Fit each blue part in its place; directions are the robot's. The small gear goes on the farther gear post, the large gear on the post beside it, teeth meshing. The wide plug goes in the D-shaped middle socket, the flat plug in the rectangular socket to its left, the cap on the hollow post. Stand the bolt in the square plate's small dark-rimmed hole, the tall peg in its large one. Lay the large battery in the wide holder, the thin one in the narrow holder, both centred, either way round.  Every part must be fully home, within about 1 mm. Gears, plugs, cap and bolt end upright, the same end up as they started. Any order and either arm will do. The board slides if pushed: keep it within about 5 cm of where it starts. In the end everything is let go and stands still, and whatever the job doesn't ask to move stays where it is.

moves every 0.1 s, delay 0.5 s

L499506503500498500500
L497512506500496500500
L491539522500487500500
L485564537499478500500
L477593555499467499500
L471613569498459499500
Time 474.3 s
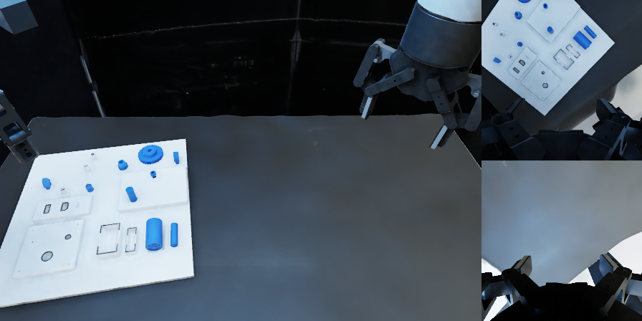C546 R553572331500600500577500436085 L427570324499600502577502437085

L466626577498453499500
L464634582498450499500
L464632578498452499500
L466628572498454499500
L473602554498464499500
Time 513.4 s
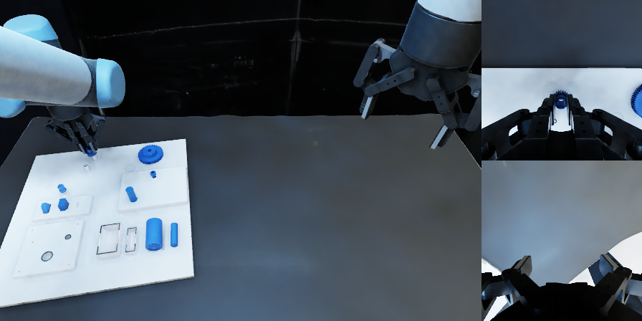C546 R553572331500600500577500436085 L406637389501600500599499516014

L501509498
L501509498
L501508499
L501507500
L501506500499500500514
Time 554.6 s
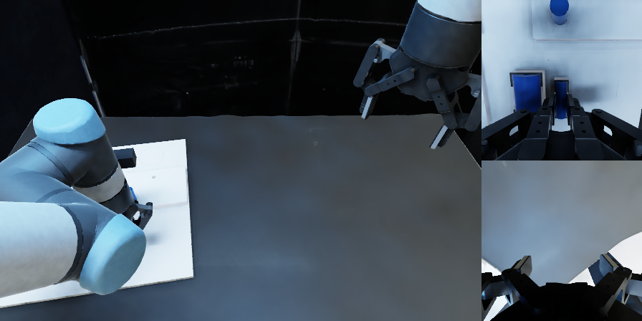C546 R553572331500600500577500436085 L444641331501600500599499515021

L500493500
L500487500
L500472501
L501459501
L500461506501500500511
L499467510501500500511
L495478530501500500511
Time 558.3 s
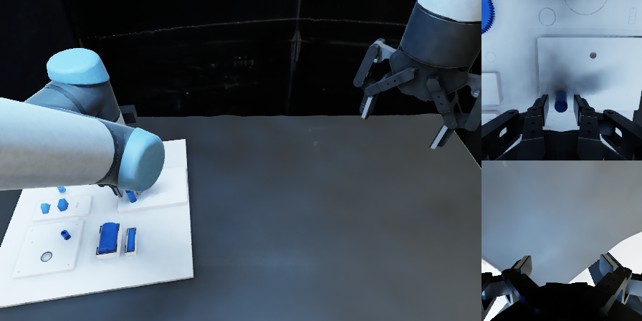C546 R553572331500600500577500436085 L439636356500600500599500515032

L500501499500500500474
L500501499500500500474
L500500499500500500476
L500500500500500500477
L500500500500500500485
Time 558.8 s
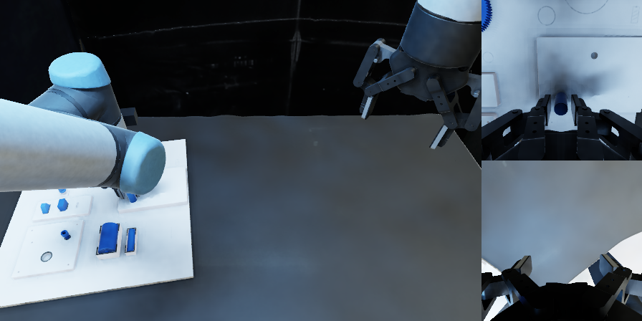C546 R553572331500600500577500436085 L439637356500600500599500515026

L500500500500500500485
L500499500500500500485
L500498500
L500495500
L500493501
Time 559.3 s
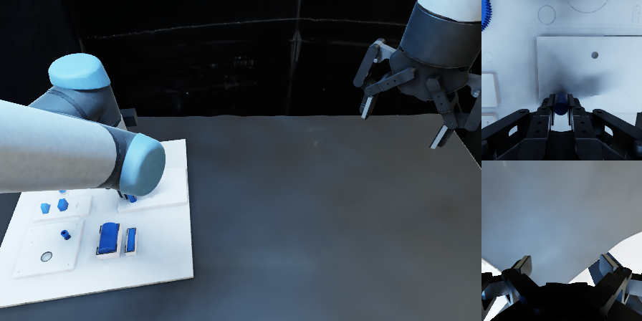C546 R553572331500600500577500436085 L439638356500600500599500515015

L500490501
L500487501
L500484501
L500483501
L500485501
L501488501
L501491502
L501493502
L501493502
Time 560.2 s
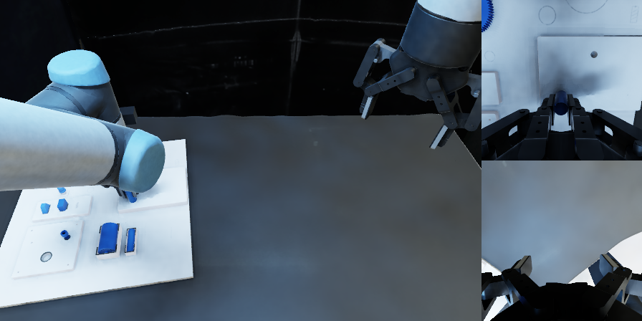C546 R553572331500600500577500436085 L439636355500600499599500515015

L501494502
L501494502
L501496502
L500497501
hold
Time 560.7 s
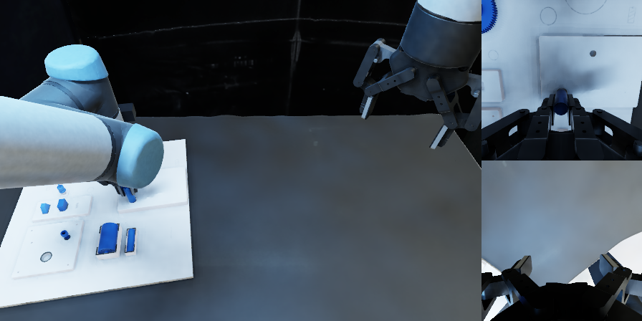C546 R553572331500600500577500436085 L439634355500600499599500515015

hold
hold
hold
hold
hold
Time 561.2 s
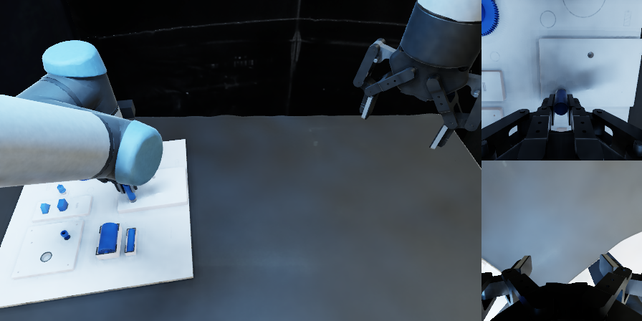C546 R553572331500600500577500436085 L439632356500600500599500515015

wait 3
L497495497
L495488494
L481477481
L469466469
L453470453
L441477441
L433486433
L428493428
L431504430
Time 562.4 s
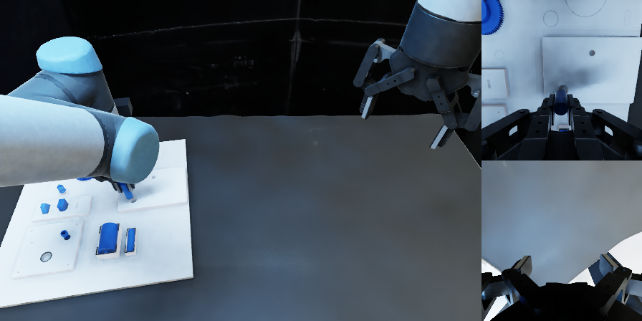C546 R553572331500600500577500436085 L437629353500600500599500515015

L436513434
L451524449
L464532462
L478530476
L488525486
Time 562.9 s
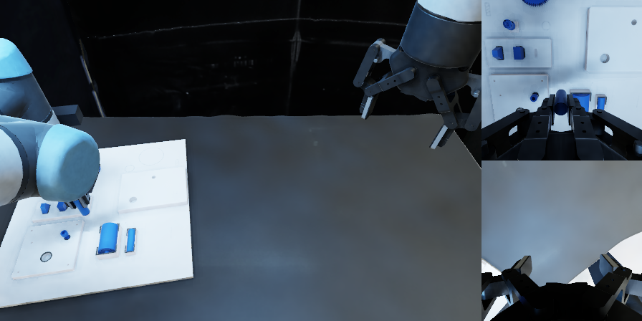C546 R553572331500600500577500436085 L418623336500600500599500515015

L494517493
L497511496
L498507498
L499504498
L499503499
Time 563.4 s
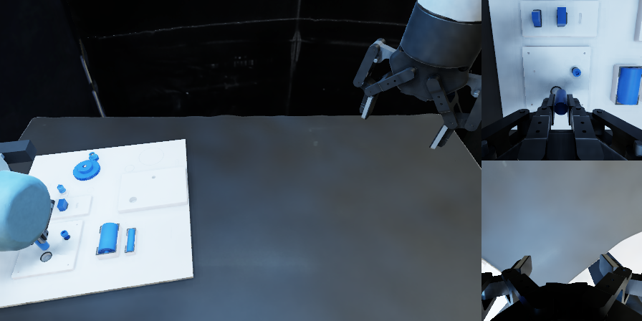C546 R553572331500600500577500436085 L405631323500600500599500515015

L500502499
L500502499
hold
hold
hold
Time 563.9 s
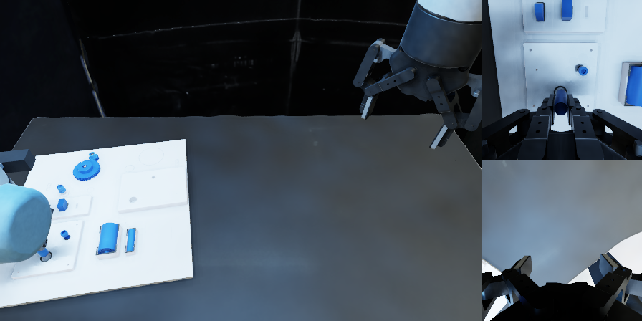C546 R553572331500600500577500436085 L404633323500600500599500515015

hold
hold
L500500500
L500501500
L500503499
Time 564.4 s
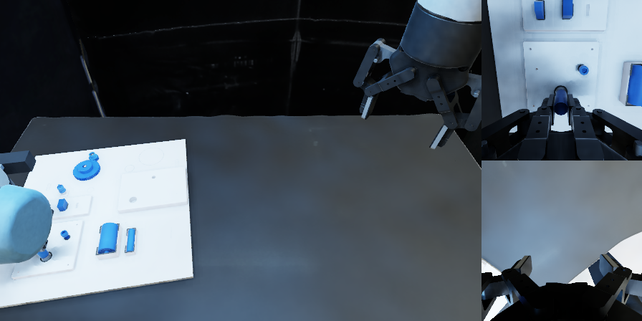C546 R553572331500600500577500436085 L404634322500600500599500515015

L501504499
L500504500
L499504500
L500504500
L501504500
L500504500
L500504500
L500504500
L501504500
L500504500
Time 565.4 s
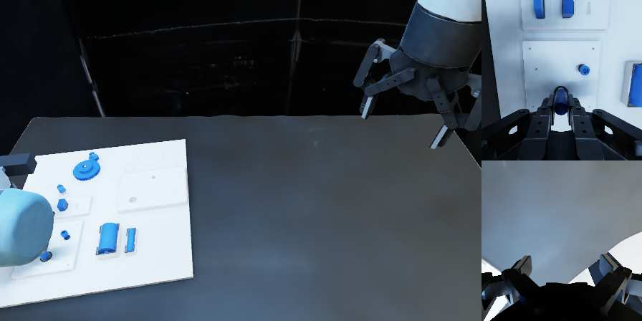C546 R553572331500600500577500436085 L404635322500600500599500515015

L500505500
L500505500
L500505501
L500503501
L500502500
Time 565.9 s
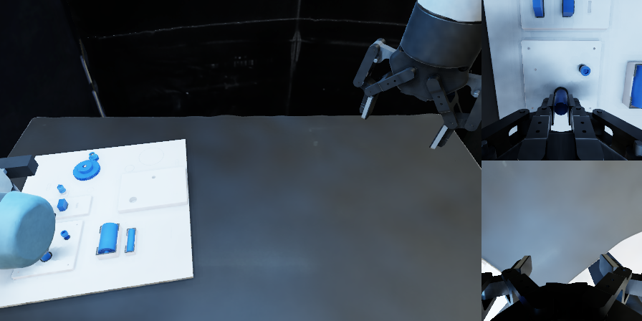C546 R553572331500600500577500436085 L404636322500600500599500515015

L500501500500500500515
L500501500500500500515
L500500500500500500515
L500500500500500500515
L500500500500500500508
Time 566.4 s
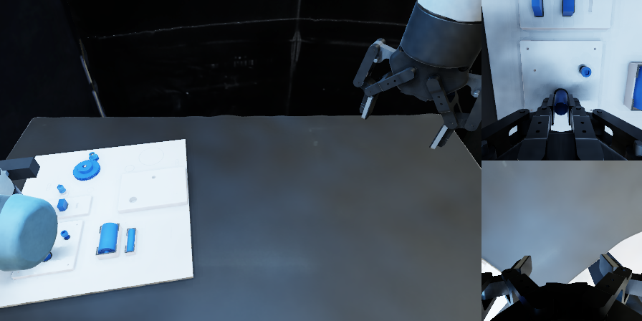C546 R553572331500600500577500436085 L404637322500600500599500515015

hold
hold
L500494500
L500488500
L500469500
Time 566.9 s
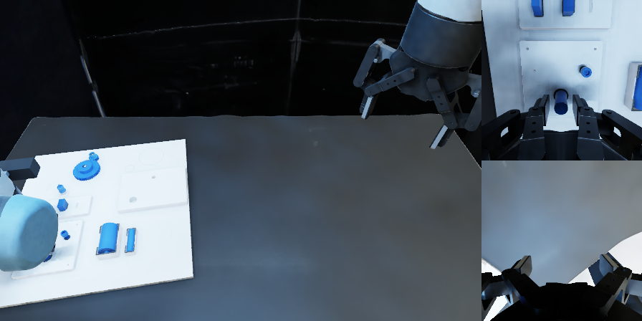C546 R553572331500600500577500436085 L404637322500600500599500515030

L500451501
L500436502
L500426502
L500434501
L500445500
L500462500
L500476500
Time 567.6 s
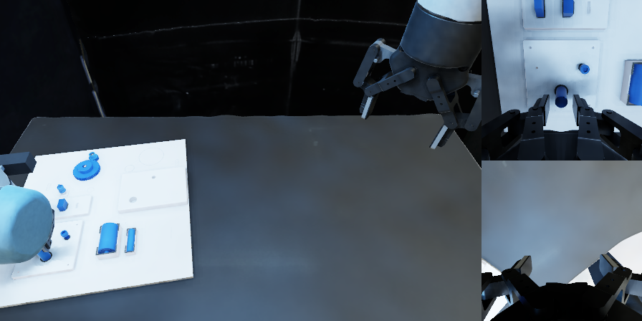C546 R553572331500600500577500436085 L404630322500600499599500515030

L500485501
L500491501
L500494501
L500497501
hold
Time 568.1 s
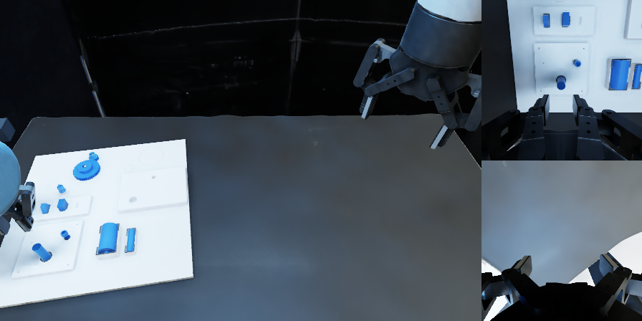C546 R553572331500600500577500436085 L404615322500600499599500515030

hold
L500502500
L500502500
L500503500
L500503500
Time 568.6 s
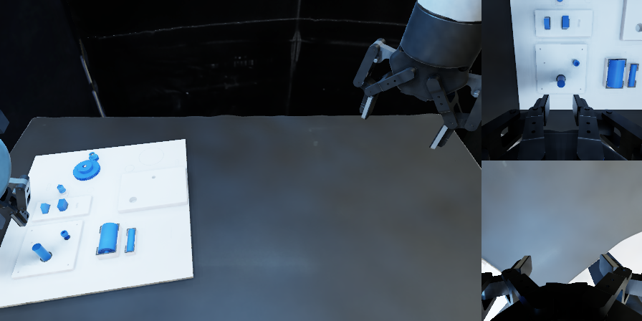C546 R553572331500600500577500436085 L404612322500600500599500515030

L500503499
L500502499
L500502499
hold
hold
hold
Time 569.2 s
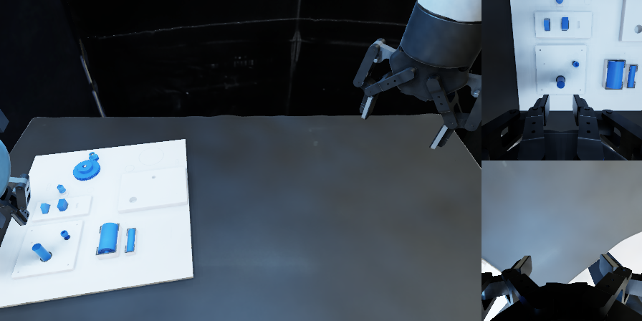C546 R553572331500600500577500436085 L404612323500600501599500515030

hold
hold
hold
hold
hold
